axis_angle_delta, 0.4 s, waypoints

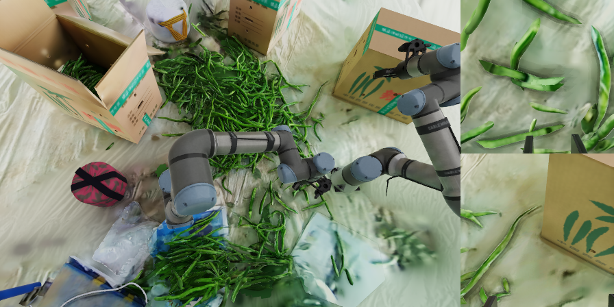R 368 -517 401, 47 -1 -88, 0 -100 1, 87. L -34 -137 141, 0 -1 -100, -67 75 0, 34. Camera -261 245 1196, 35 -6 -93, -7 -100 4

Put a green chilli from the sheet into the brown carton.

left position: -7.0 5.5 -10.5; rotation: 0.11 -0.23 -0.97 2.2; gripper: 3.4
